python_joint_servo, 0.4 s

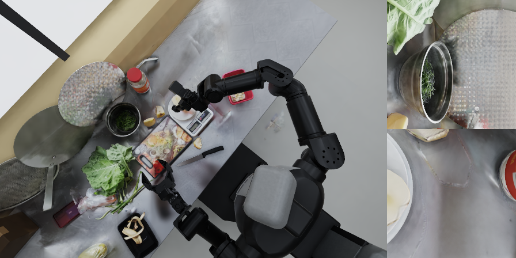R joints -87 -37 99 -85 -127 28 -49, 599 -133 74, 50 5 -87, 9 -100 0, 77. L joints 20 7 5 -140 7 40 -7, 483 217 144, 95 -16 -26, -17 -99 0, 92. Camera 341 45 1191, 8 -10 -99, -77 -63 0
right.servo_j([-1.517, -0.640, 1.726, -1.491, -2.224, 0.484, -0.850])
right.gripper.move(0.077)
left.servo_j([0.349, 0.119, 0.081, -2.436, 0.126, 0.701, -0.128])
left.gripper.move(0.092)

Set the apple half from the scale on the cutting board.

right.servo_j([-1.500, -0.614, 1.738, -1.442, -2.203, 0.480, -0.820])
right.gripper.move(0.078)
